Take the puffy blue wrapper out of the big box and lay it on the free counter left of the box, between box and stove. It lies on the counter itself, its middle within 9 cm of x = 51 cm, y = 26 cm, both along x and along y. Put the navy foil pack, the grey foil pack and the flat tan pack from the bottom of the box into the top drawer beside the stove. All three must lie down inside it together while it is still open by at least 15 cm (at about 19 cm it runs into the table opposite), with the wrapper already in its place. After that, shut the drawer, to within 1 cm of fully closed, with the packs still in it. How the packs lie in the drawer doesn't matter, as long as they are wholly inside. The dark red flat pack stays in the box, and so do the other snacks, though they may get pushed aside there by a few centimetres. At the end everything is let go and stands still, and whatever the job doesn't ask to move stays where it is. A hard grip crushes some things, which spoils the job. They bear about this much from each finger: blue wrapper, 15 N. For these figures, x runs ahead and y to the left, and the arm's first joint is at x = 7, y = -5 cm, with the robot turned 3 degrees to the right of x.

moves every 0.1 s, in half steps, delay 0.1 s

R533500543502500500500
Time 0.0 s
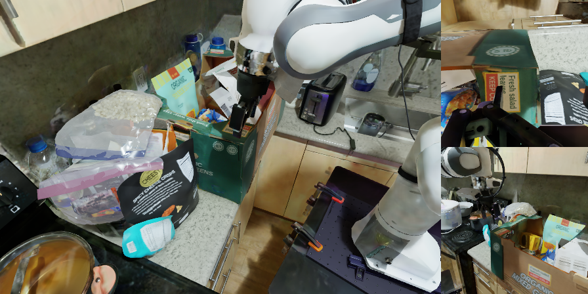C543 R510597374492599508454503411087e624506323

R565500586506502501500
R584500626509502504500
R592498646513502505500
R559496646517500508485
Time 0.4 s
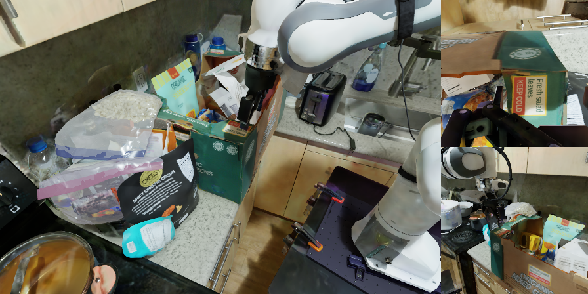C543 R517598386492599509452505412087e625506324

R525498642520500511485
R470500639523498514466
R430506641525498514477
R406518639526498513460
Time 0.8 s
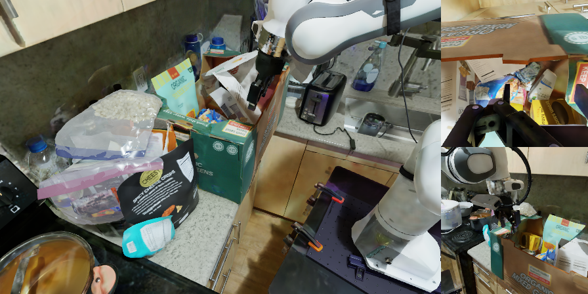C543 R522597404487598517450509414072e625506324

R393528642524500510465
R397548635519502505474
R405566627516506502484
R416586615513510497494
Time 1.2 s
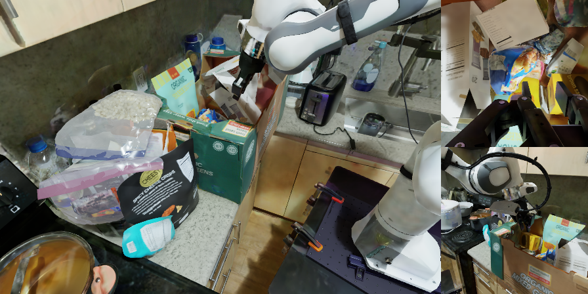C543 R509601423479593530450516415030e611504335

R423598605512512495500
R428606600510512494500
R429608596507512496500
R429610596507512496500
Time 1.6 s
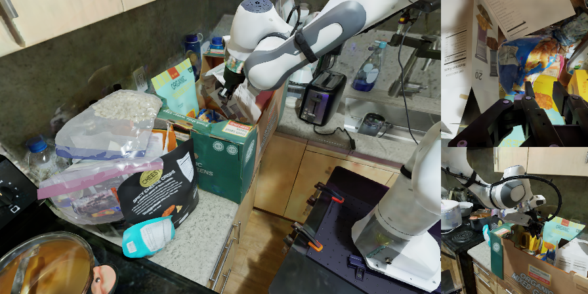C543 R500615436484592535447522418027e595507348

R430610598507512496500
R446576577507510498500
R459544556506506499500
R472514536506504501500
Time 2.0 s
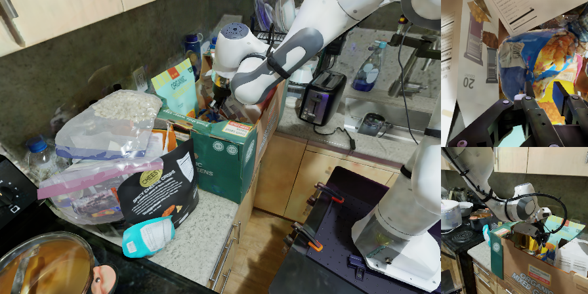C543 R493631446488592537444524421027e582514359

R482494524
R487488518
R490488514
R493494511
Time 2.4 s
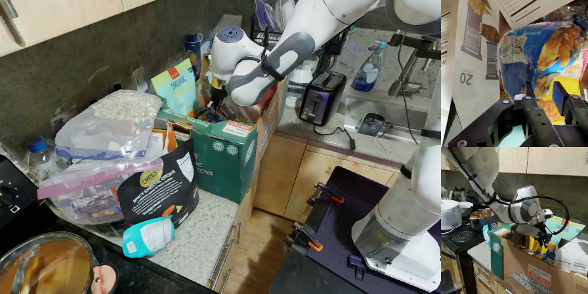C543 R491632448488592538443525422027e579516361

R497498505
R497502503
R498504501
R500504500
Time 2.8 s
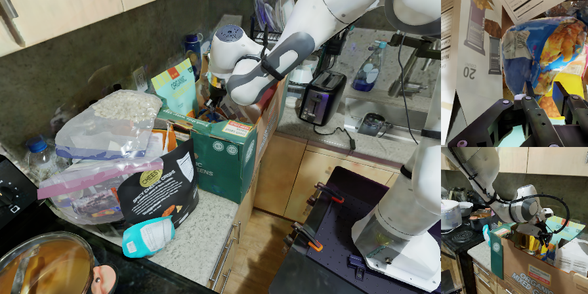C543 R491631449488591540442526422027e579516361

hold
hold
hold
hold
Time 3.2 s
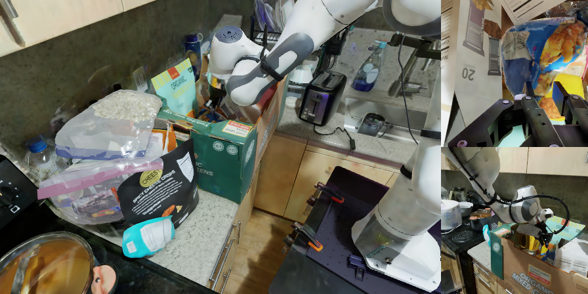C543 R490631450488591540442526422027e578517362

R497520512
R494542523
R492558531
R490566533
R488564532
R487560530
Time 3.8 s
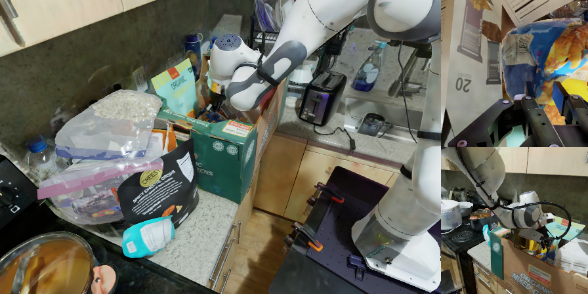C543 R490638453488591540443526422027e575520365

R490538522
R492522517
R495506511
R497498505
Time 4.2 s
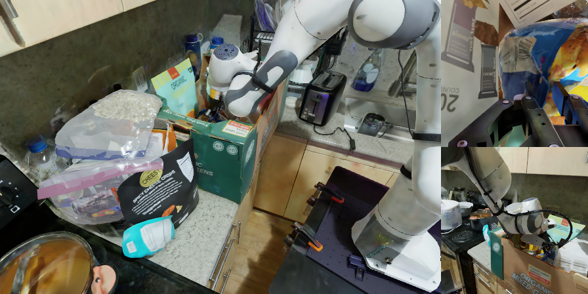C543 R489645455488591539443526422027e571523368

R499496504
hold
R501500502500500500483
R502500500500500500483
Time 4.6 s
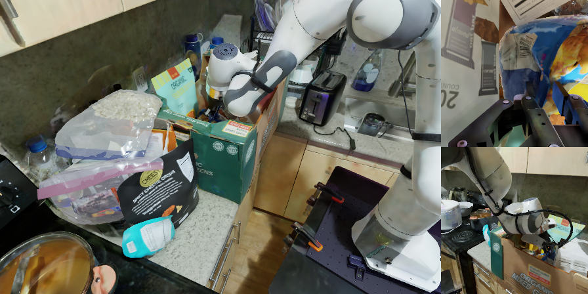C543 R489645456488591540443526422027e571524369

R502500500500500500487
R502502500498500500494
R504504499
R505504497
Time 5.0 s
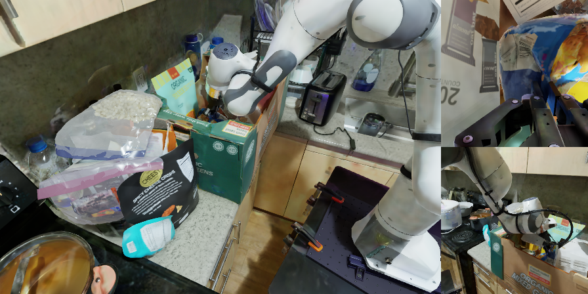C543 R488644456487591540442526423012e571524369

R505504497
R505504497
R505504497
R505504497
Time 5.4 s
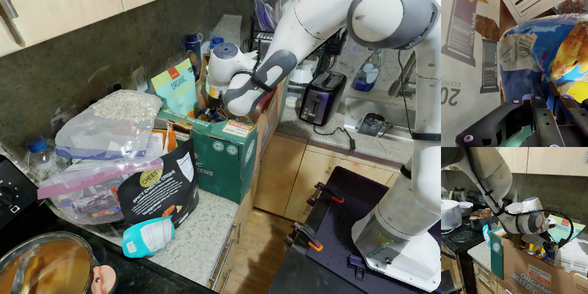C543 R488644456487591540442526423011e571524369

R505504497
R505504497
R505504497
R505504497
R505504497
R499496485
R494488474496500501500
